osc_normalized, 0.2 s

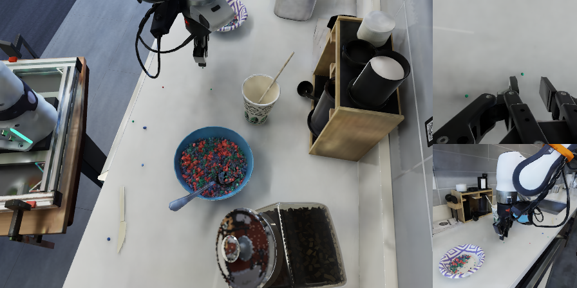R 504 102 40, 0 3 -100, 16 99 3, 31. Camera 512 -469 651, 2 45 -90, 100 -7 -1

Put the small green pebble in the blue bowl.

[-0.003, 0.003, -0.043, 0.000, 0.000, 0.000, 0.32]
